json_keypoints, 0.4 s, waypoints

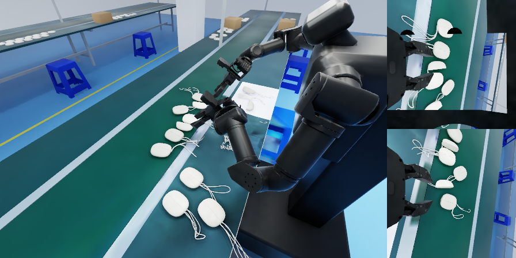R 490 -240 95, 53 10 -84, 19 -98 0, 63. L 487 68 88, 72 1 -69, 13 -99 11, 60. Camera 154 727 696, 34 -66 -67, -89 -46 0
{"right": {"points": [426.6, -251.7, 196.5, 482.2, -198.7, 95.3, 498.2, -280.5, 95.7]}, "left": {"points": [400.2, 66.9, 171.2, 492.0, 29.1, 92.9, 481.9, 107.8, 83.8]}}

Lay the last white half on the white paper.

{"right": {"points": [446.1, -225.3, 199.3, 500.9, -169.5, 98.9, 519.5, -252.0, 98.9]}, "left": {"points": [400.2, 66.7, 171.4, 492.0, 29.7, 92.9, 482.0, 107.2, 84.0]}}
